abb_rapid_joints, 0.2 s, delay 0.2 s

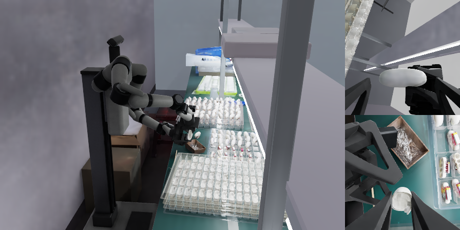R joints -40 66 -49 -118 21 29 -51, 421 -130 173, 6 53 -85, 99 -12 0, 22. L joints 19 17 -35 -106 114 20 -18, 406 -119 150, 70 -66 27, 18 53 83, 79. Camera 496 -1753 859, -10 93 -34, 99 11 0
T_ROB_R: MoveAbsJ [-39.9,65.7,-49.4,-118.4,21.1,28.6,-50.6], vmax, fine, tool0;
T_ROB_R: g_MoveTo 22.3;
T_ROB_L: MoveAbsJ [19.2,17.1,-34.7,-105.6,113.6,20.4,-17.6], vmax, fine, tool0;
T_ROB_L: g_MoveTo 79.2;

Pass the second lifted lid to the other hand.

T_ROB_R: g_MoveTo 18.5;
T_ROB_L: MoveAbsJ [18.2,15.5,-34.7,-104.3,113.8,20.2,-16.9], vmax, fine, tool0;
T_ROB_L: g_MoveTo 80.1;
